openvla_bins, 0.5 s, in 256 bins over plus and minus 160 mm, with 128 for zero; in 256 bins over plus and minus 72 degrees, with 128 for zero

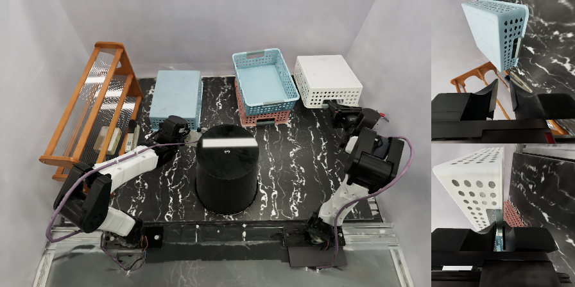R 449 -146 1015, 2 -69 72, 4 72 69, 14. L -181 -59 979, -1 -40 92, 2 92 40, 25. Camera 940, -2 -51 -86

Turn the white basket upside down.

130 148 152 118 129 128 0 128 128 128 128 128 128 75
